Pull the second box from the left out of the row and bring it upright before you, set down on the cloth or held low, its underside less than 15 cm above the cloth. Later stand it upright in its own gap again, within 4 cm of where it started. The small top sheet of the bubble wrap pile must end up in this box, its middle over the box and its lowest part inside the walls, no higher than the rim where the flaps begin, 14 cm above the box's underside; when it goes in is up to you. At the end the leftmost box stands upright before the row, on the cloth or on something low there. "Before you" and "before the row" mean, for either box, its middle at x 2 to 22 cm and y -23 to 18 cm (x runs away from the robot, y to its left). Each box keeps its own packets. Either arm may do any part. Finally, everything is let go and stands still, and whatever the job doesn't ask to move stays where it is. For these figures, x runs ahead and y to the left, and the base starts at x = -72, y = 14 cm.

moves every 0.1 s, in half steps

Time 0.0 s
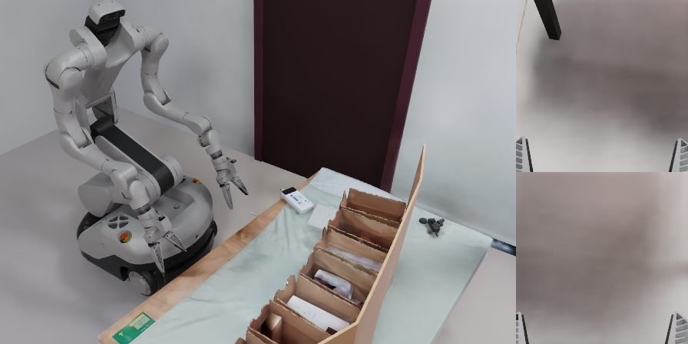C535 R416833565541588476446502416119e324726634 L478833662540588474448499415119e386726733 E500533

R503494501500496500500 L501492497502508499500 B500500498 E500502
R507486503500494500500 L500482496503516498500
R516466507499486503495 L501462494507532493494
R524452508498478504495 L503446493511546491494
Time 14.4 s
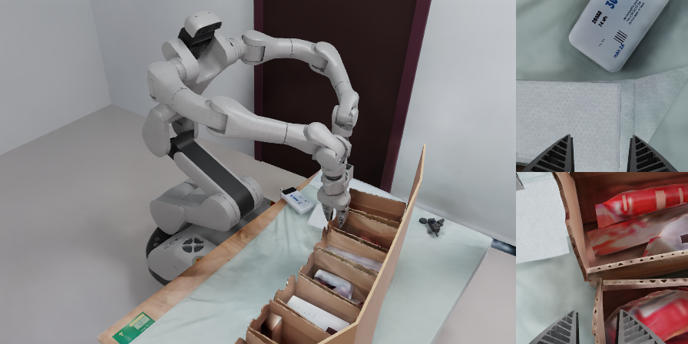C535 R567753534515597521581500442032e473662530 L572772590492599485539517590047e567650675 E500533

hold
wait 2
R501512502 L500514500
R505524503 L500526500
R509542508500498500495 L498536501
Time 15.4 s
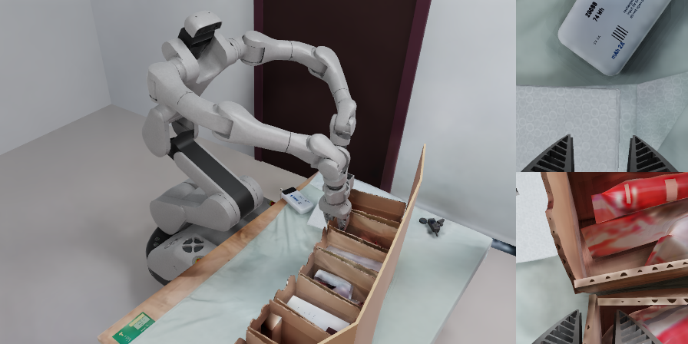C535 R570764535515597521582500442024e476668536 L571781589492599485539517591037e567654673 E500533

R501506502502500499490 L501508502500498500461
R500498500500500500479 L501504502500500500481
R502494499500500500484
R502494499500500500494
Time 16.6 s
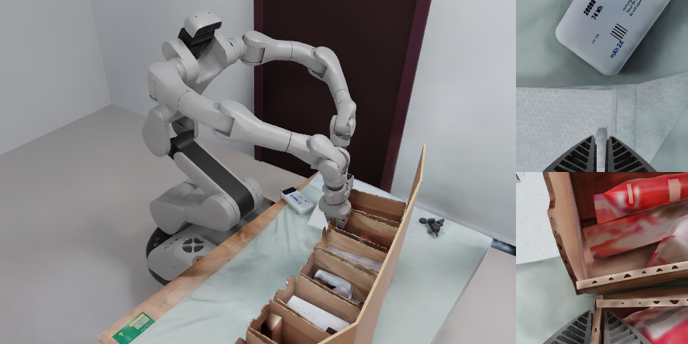C535 R569764536514597521582500443007e476667536 L571782590493599485539517591008e567654673 E500533

hold
hold
hold
R501496502
R501492502497500497494
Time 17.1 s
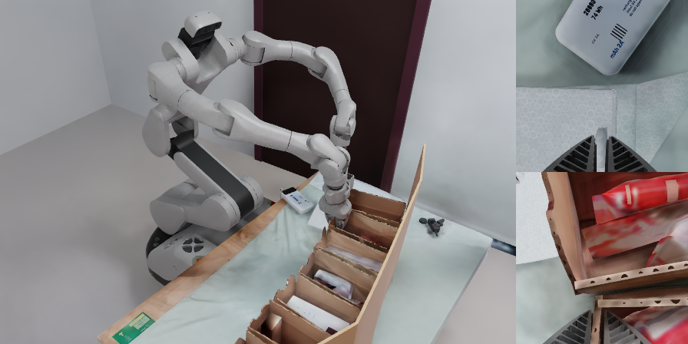C535 R570764536515597521582499443007e476666535 L571782590493599485539517591008e567654673 E500533

R495488504498500494494e473476460
R487484503497500493494
R481486502495502494494 L499478498
R475492510 L499456496
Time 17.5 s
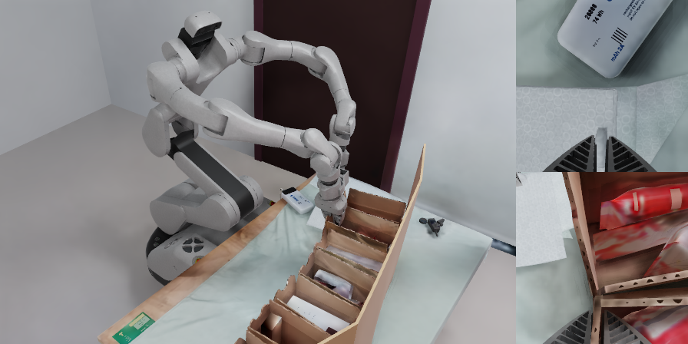C535 R568762537519596519582495443007e471662528 L571781590492599485539517591008e567654673 E500533

R465496518499500498494 L497424480
R461496521 L492404468
R450496527 L489406448
R444496529 L484418436
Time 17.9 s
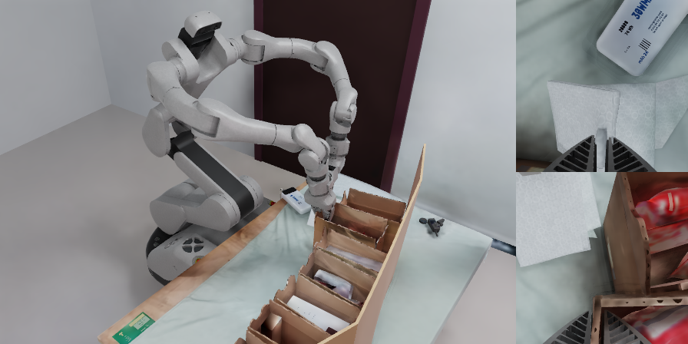C535 R560762542520596518582494443007e464659522 L568766584492599485539517591008e567648673 E500533

R435496537e448504467 L479440435
R432496539e446510471 L480456439e499464447
R428504538 L484472451e497464451
R429504539 L495468453
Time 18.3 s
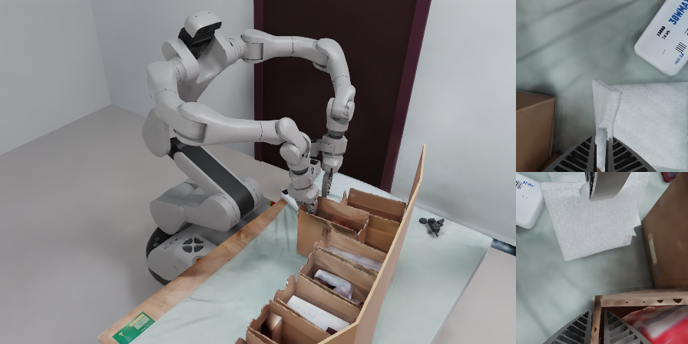C535 R547761550520596518582494443007e454660516 L563757574492599486539516591008e567642664 E500533

R439500536 L496476473
R444500532 L498482491
R451500529 L499468498502498499500e495462494
R456500528 L496452498e495448494
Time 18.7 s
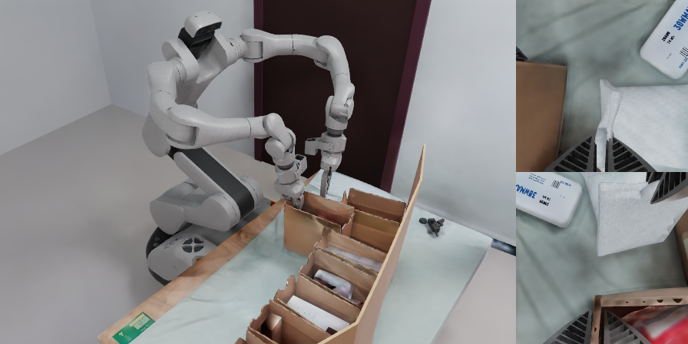C535 R534761558520596518582494443007e447660513 L562753572492599486539516591008e566637661 E500533

R462500523 L500420487499496496500
R468500521 L495408491
R476498514 L493396495502496499500
R480500513 L493386498e483424504
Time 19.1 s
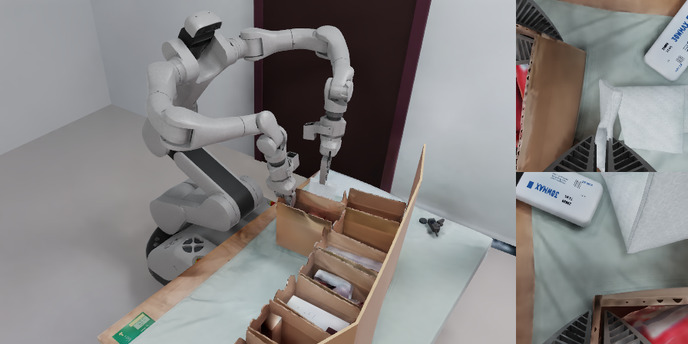C535 R528761562520596518582494443007e444661512 L559735571492599487537515592008e565627662 E500533

R486500508 L493382495502496496500e477416500
R492500506 L496372488501496494500
L493386482503496495500
L493398475505494496500
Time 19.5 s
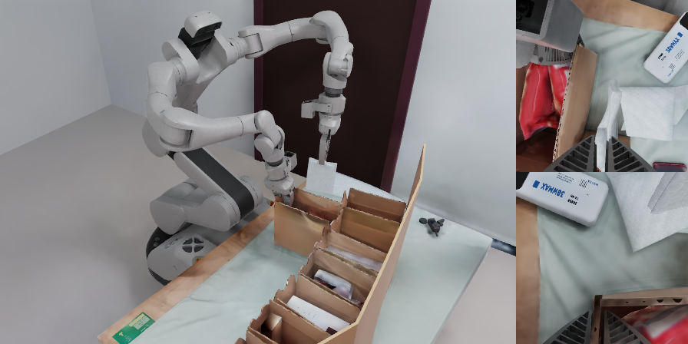C535 R527761562520596518582494443007e443661512 L557714569493599490534512593008e559613660 E500533

L491416456506492495500
L494426438505492493500
L493450421508492494500
Re502486499 L492468409509490492500e406460370
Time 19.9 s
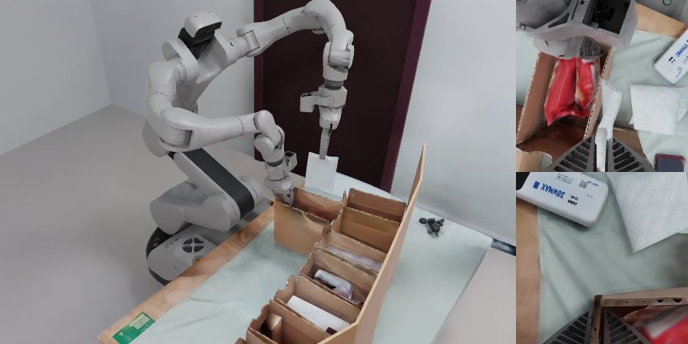C535 R527761563519596518582494443007e443661512 L555703557495600495527506596008e547602643 E500533

Re502484499 L489488406509488492500
R506494501 L488498405508486494500
L491516425506478495500
L493520434504474492500
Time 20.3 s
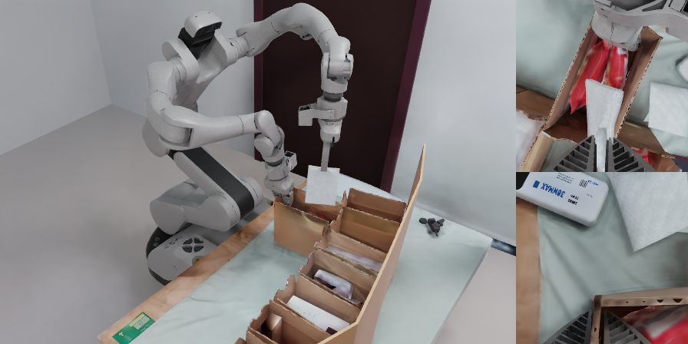C535 R527761562520596518582494443007e443660512 L554704541498600499513501599008e529603620 E500533

L499532460502454496500
L502532470499442496500
L512528483496426495500
L517524489496416495500
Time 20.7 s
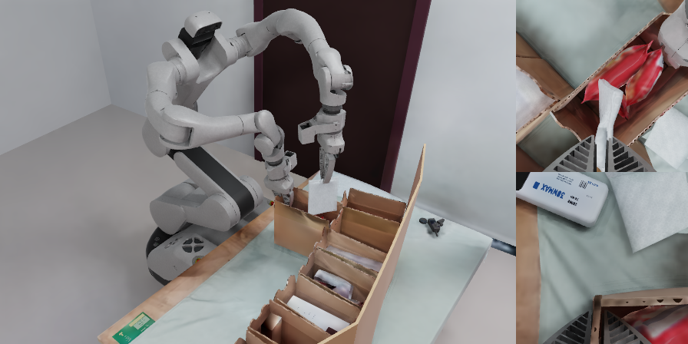C535 R527761563520596518582494443007e443660512 L555710535500600498475502597008e522606614 E500533

L522516492495406494500
Re502486499 L521510491492400491500
Re502486499 L519506492494406489500
R506496495 L516508495497416493500
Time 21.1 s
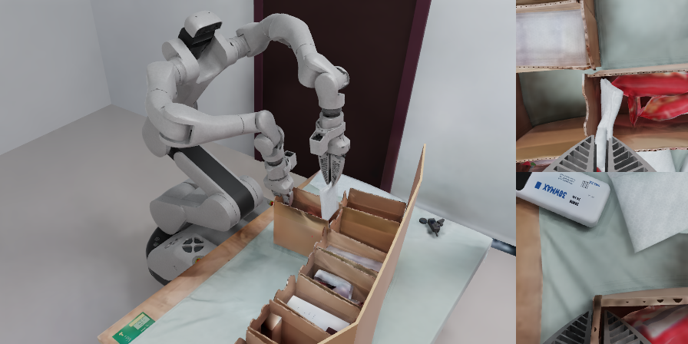C535 R527761563520596518582494443007e443658512 L560712532510599496416510554008e515611608 E500533

L508510494496434495500e473562463
L499512496496446498500e471570467
L495516504497464503500
L490512500498480501500
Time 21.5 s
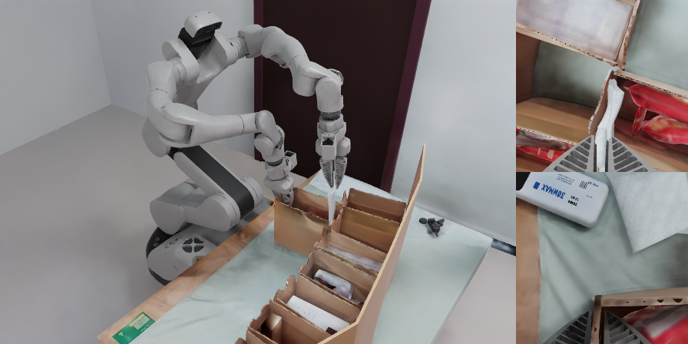C535 R527761563520596518582494443007e443658512 L562713531514599496404514524008e510622602 E500533

L494504499501490502500e482534487
L492504499e488522492
L487508500e497502500
L490506503
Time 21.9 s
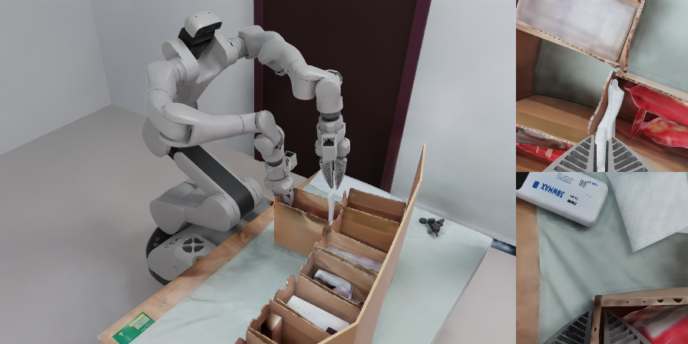C535 R527761562520596518582494443007e443658512 L562714531514599497403514522008e508626601 E500533

L495502504
L494502502
L496500501
hold
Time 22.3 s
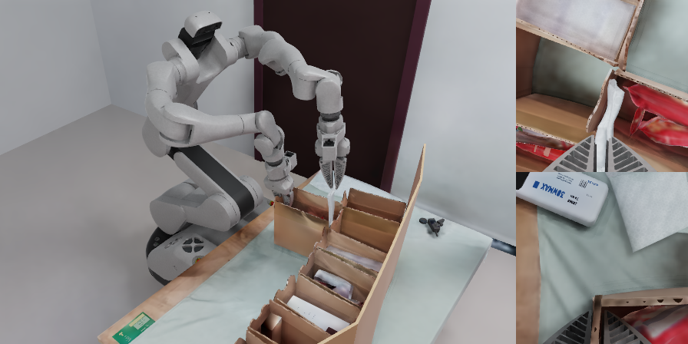C535 R527761562520596518582494443007e443658512 L562714531513599497403513521008e508626601 E500533

hold
hold
L494504502
L493510503500502500500
L497518505e540446524
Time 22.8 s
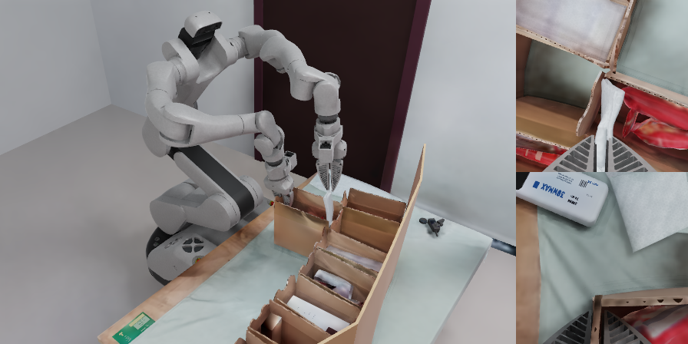C535 R527761562520596518582494443007e443658512 L559716531512599497403512522008e510623602 E500533

L502522512500502497500e543456525
L504540515500502497500
L499550511
L503566510500502497500
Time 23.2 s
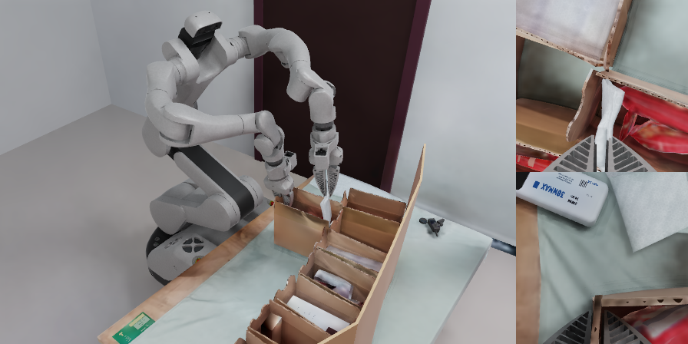C535 R527761562520596518582494443007e443658512 L558724533513599496404514524008e518620605 E500533

L506576508
L508584504e509536492
L510586500500500497500e501542489
L510576490498502494500
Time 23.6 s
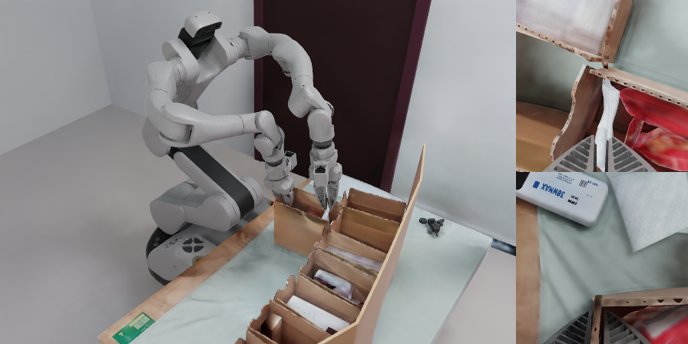C535 R527761562520596518582494443007e443658512 L559738533515599497404515524008e521626605 E500533

L507574492498502494500
L505560493
L503548495
L507530492
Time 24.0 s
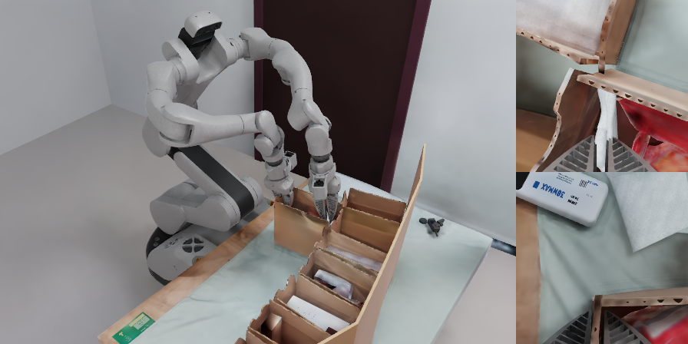C535 R527761562520596518582494443007e443658512 L560750533517599496404517524008e522633603 E500533

L503518495
L502508496
L503504497
L505502496
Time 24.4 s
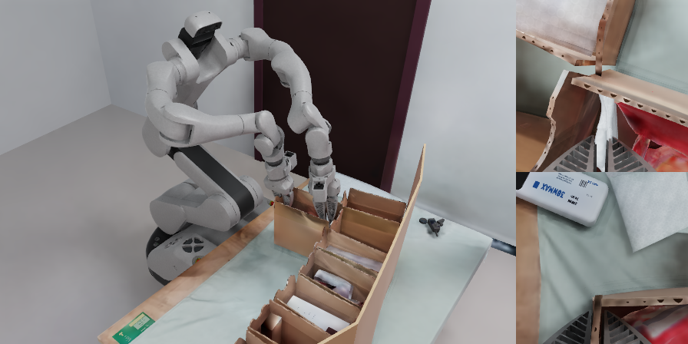C535 R527761562520596518582494443007e443658512 L560752532516599496404517524008e521635603 E500533

L505500496
L505500496
L505500496
L505500496
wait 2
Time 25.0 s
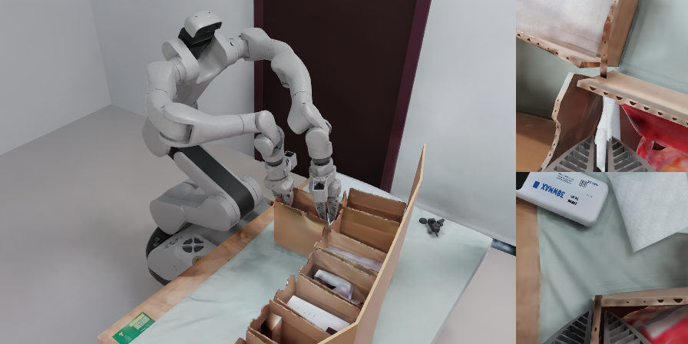C535 R527761562520596518582494443007e443658512 L561752532517598495405518524008e521635602 E500533

hold
hold
L498500501499500498514
L500500500499500498514
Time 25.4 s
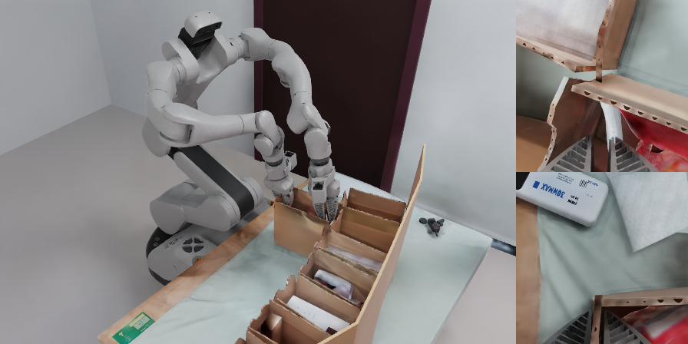C535 R527761562520596518582494443007e443658512 L560753531517598495405518525012e521635603 E500533

L504498505502498499509
L504496502
L496500498
hold
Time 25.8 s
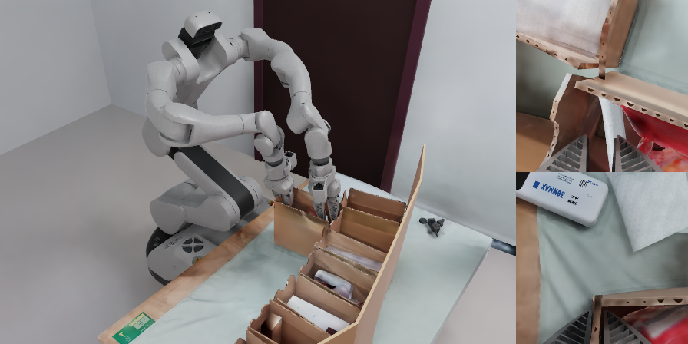C535 R527761562520596518582494443007e443658512 L561752532518598495405518524020e520635602 E500533

hold
L497482503
L493462503
L491420502
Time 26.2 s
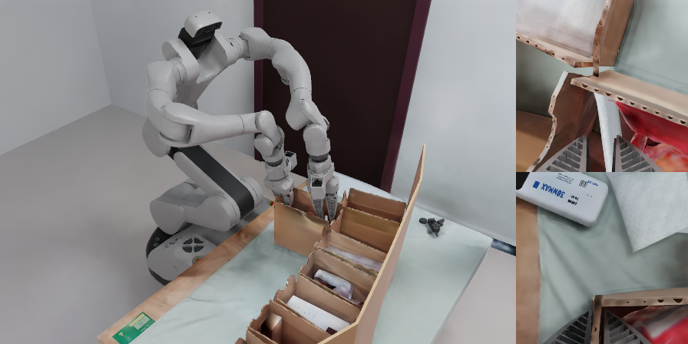C535 R527761562520596518582494443007e443658512 L559750532517598496405518524020e521632603 E500533

L487390503
L493382513
L499390524
R509500495 L527422553498510501500
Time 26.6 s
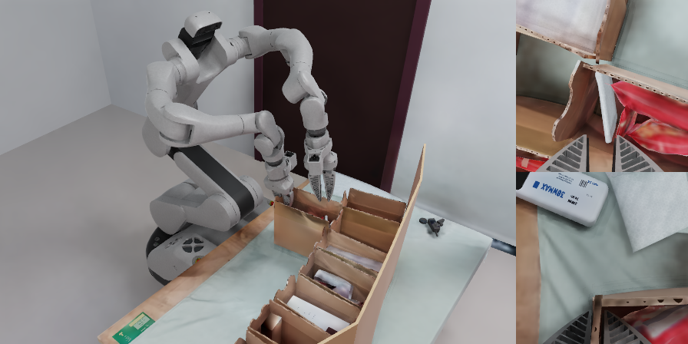C535 R527761562520596518582494442007e444658512 L556728537517599496405517526020e526616611 E500533

R517500489 L546452576499522506500
R537498476 L565482599499526508500e583426610
R555498466 L570500613498526510500e575438619
R573498454 L568500613496528511500
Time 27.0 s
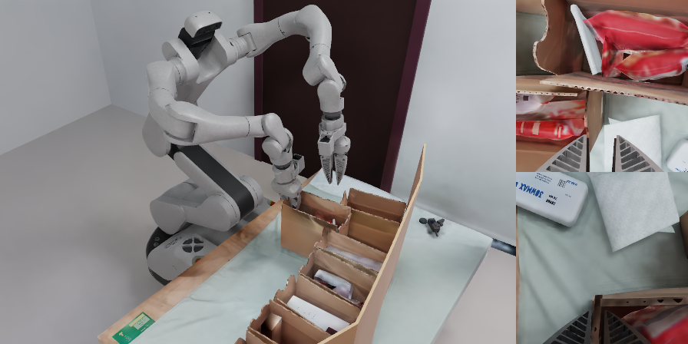C535 R535761557519596518581495442007e448657513 L569726558510599494411512544020e542604631 E500533

R584500448 L567502615498528510500
R593498443 L563506616499528511500
R594498442 L562506615497528513500
R590500446 L560506613497528513500e543514620
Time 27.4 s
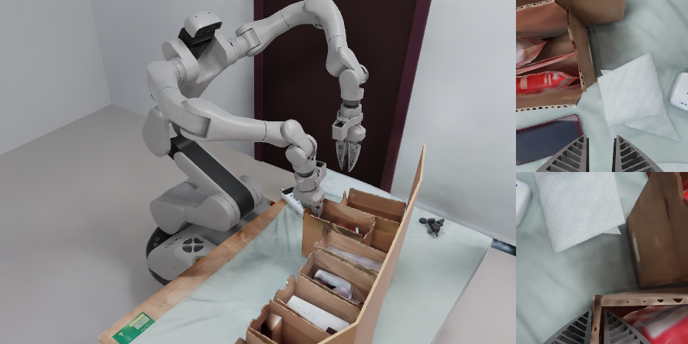C535 R551761546520596518581494442007e457657517 L581729580504600494420507559020e551600652 E500533

R584504451 L560506613499528511500e538526614
R567506462e550528539 L551510605499522511500
R555506469e541530539 L545508587499518511500
R534514485503500503494 L534502558499514506500
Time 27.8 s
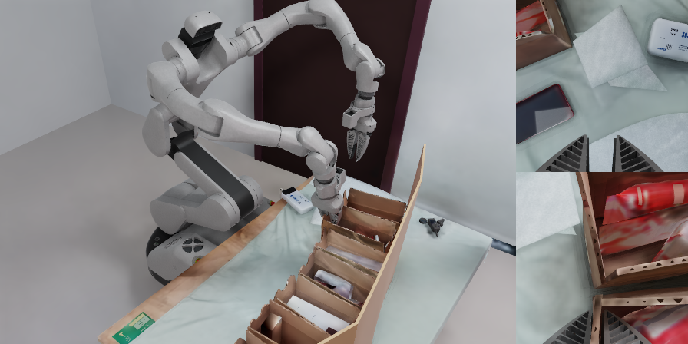C535 R566761536520596518581494442007e468662526 L593731602495600493431501573020e557606671 E500533

R522518492504500505494 L523500538500510503500
R514520499505498506494 L512498518
R507520499505498509494 L506498508
R501514504502500506494 L502498506e495490491
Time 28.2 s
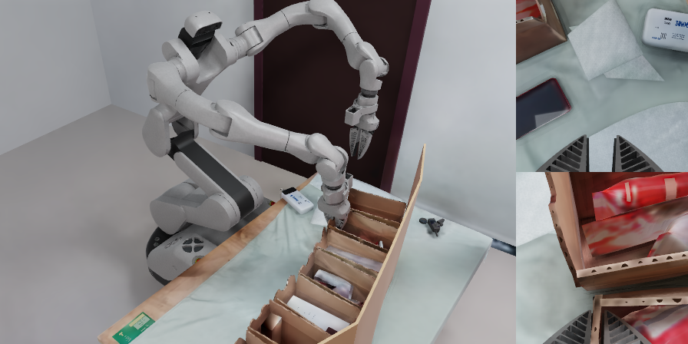C535 R569763535516596521582499442007e475666533 L595731605494600493434501575020e557607674 E500533

R499510506 L502500506e495490491
R494506502501500502525 L505494496
R494506499501500502525 L503496497
R496506501501500502519
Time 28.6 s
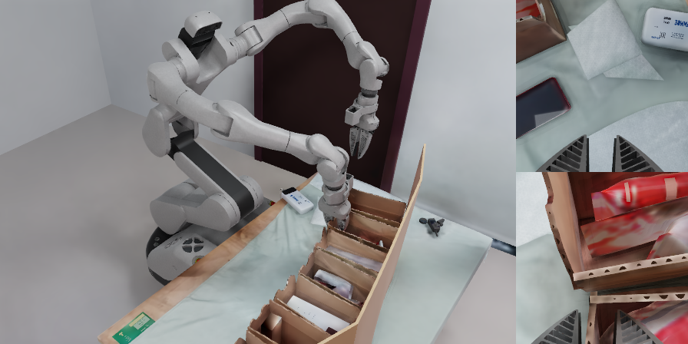C535 R569764535515597521582500442029e475666534 L595731606494600493434501575020e557606673 E500533

R495506504
R497502503
hold
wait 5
R497482497
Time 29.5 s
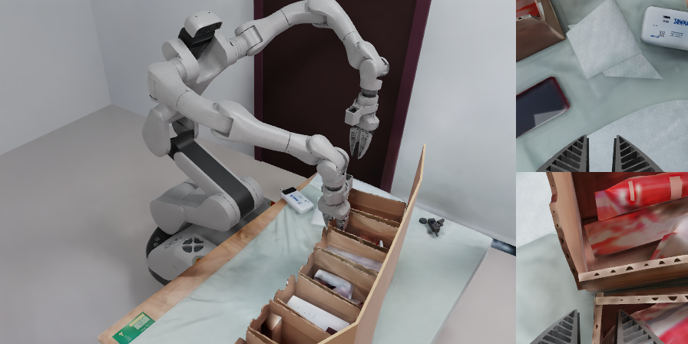C535 R569764536515597521582500442030e476667534 L595731606494600494434501575020e557605673 E500533

R494464492
R488422482
R483390475
R485380471
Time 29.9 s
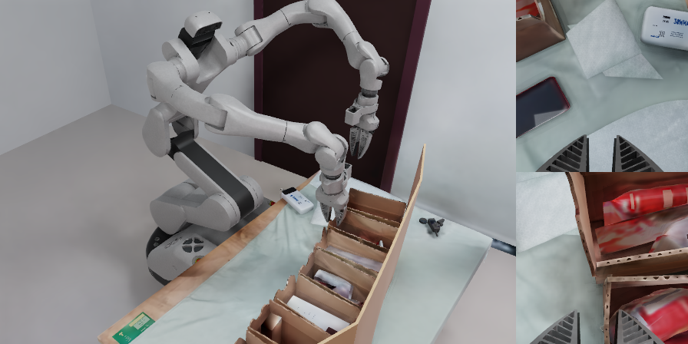C535 R565750533514597522582501443030e472658528 L595731606494600494434501575020e557605673 E500533

R486384473
R492410499499496498500
R498434522499490498500
R502462557500480500500
